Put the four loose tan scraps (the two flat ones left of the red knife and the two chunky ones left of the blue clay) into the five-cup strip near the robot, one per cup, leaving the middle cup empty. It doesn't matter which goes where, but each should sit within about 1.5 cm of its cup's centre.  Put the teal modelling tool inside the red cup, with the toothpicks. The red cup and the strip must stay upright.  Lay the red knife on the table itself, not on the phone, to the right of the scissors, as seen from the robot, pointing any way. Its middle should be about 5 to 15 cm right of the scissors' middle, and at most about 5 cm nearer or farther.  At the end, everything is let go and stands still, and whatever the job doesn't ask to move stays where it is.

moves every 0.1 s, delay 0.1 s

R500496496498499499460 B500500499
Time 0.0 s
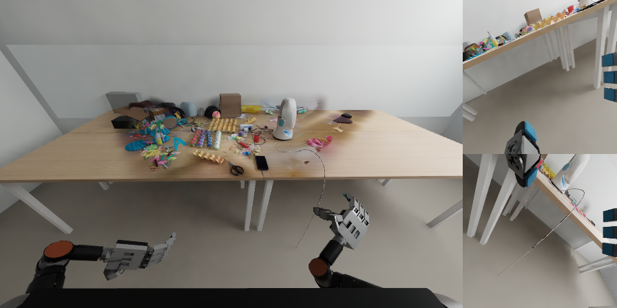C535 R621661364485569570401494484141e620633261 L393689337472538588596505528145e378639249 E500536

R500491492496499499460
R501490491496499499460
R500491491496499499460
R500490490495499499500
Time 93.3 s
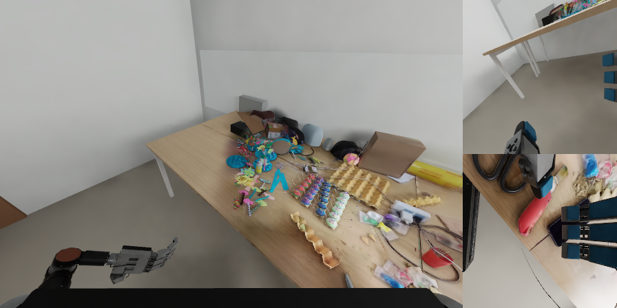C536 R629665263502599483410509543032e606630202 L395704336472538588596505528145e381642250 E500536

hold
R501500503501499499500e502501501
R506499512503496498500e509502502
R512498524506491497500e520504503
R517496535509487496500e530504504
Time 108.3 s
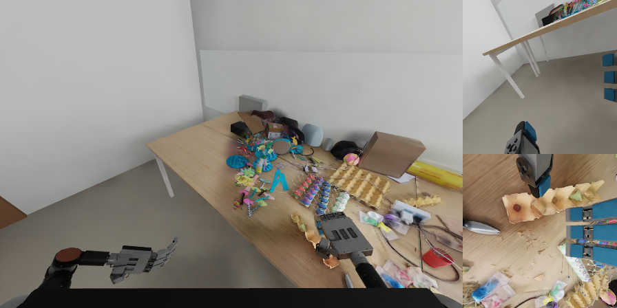C536 R598662324525597500447513416046e660624245 L395704337472538588596505528145e381642250 E500536

R508500502e505497496
R528501506498504502500e515490486
R550500509496508504500e524482476
R560495509496508504500e528475472
R556492508498507503500e526474474
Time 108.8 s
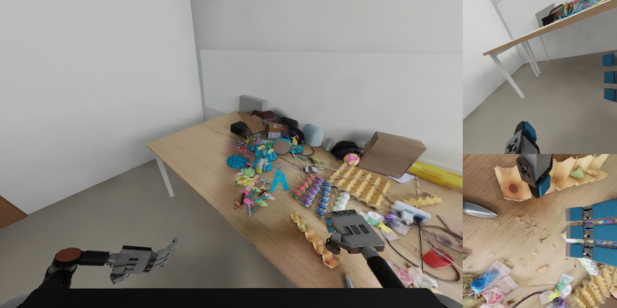C536 R613661327520598495441507419047e666620239 L395704337472538588596505528145e381642250 E500536

R538492505499504502500e516482483
R516497501e507492493
R503499500
hold
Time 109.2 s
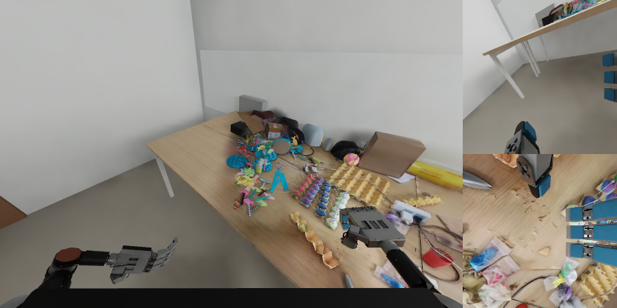C536 R625659329517598492437505422047e672613232 L395704337472538588596505528145e381642250 E500536

hold
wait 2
R507503502500501501500e501498497
R525509507499503502500e505493492
R547515511497506503500e509488487
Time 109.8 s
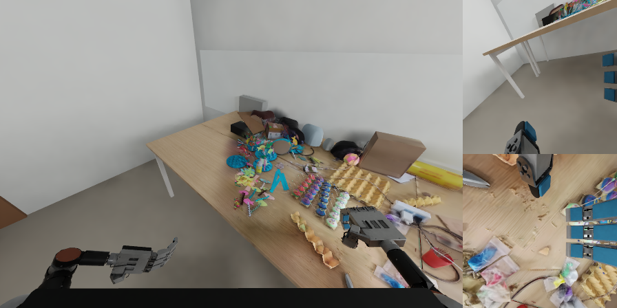C536 R628660330515598492436503423047e673612231 L395704337472538588596505528145e381642250 E500536

R560516510497508504500e510485485
R559513506497508503500e510485486
R541508502497505502500e506490492
R517503501e502496496
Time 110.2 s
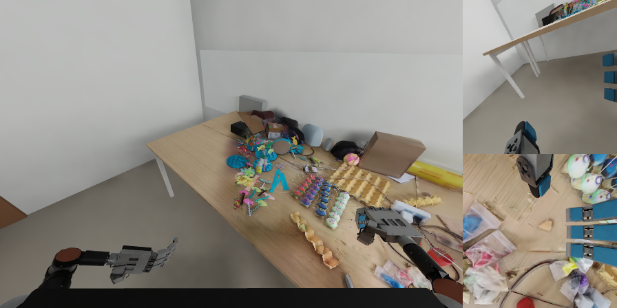C536 R650666333508599486429496430047e677607226 L395704337472538588596505528145e381642250 E500536

R504500500
hold
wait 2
R501505497500501500500
R501511495
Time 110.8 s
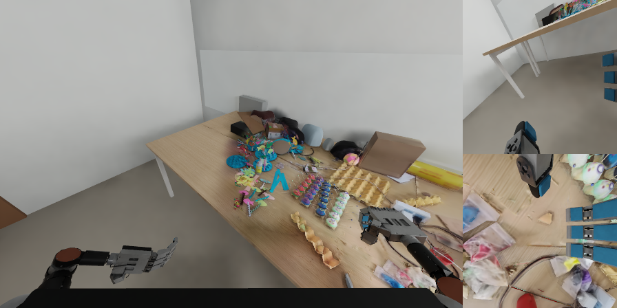C536 R653667333508599485428495431047e677606225 L395704337472538588596505528145e381642250 E500536

R502513495500502500500
R502513494
R501512494500502500500
R501513497
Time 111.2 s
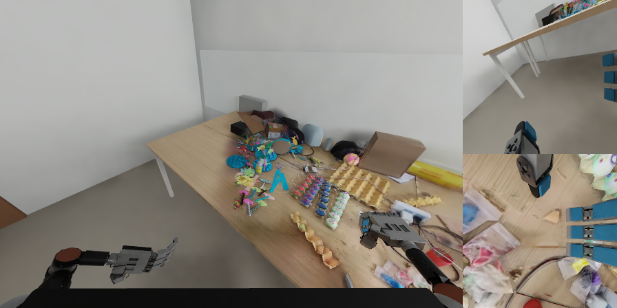C536 R654672331507599485426495433047e676608224 L395704337472538588596505528145e381642250 E500536

R500514499
R500507500
hold
R500500495500494500500
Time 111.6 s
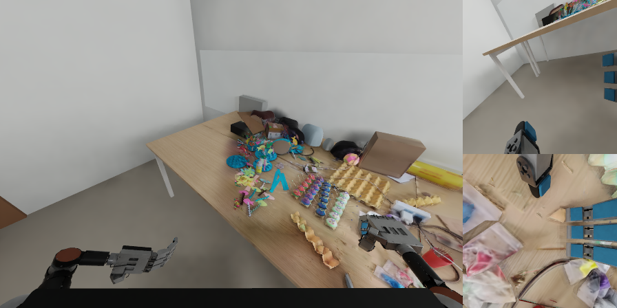C536 R654676331507599485426495433047e675609224 L395704337472538588596505528145e381642250 E500536

R500500490500488500500
R505501490500487498500
R505501492500487498500
R505501492499487499500
